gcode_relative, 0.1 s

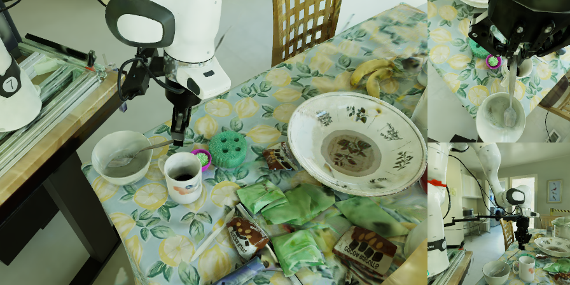R 442 69 154, -8 -16 -98, 37 -92 12, 15. Camera 729 -345 749, -28 57 -77, 90 44 0

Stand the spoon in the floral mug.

G91 G1 X0.0 Y-0.4 Z-0.3 A0.0 B0.0 C0.0 S0.4
